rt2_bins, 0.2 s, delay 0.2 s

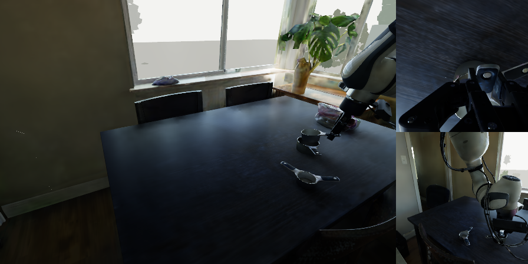R 558 -303 101, 22 7 -97, -37 93 -2, 26. Camera 195 499 475, 79 -42 -46, -47 -88 0

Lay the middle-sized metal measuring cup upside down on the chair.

0 135 143 128 105 143 142 255
